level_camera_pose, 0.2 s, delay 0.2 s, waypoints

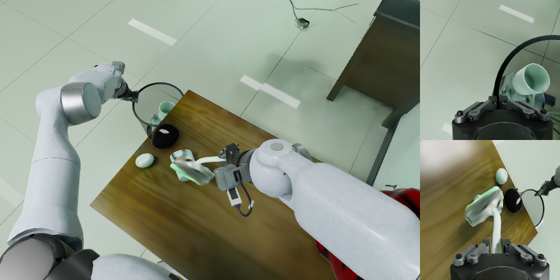R 30 723 313, -31 84 44, -32 -53 79, 19. L -327 1053 738, 12 94 32, 99 -7 -16, 5. Camera 980, 0 89 46, 100 0 0
R507681328469584544468447579019 L418763434512594532599493484005

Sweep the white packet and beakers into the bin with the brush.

R505687320461581543445442560000 L418763434512594532599493485000
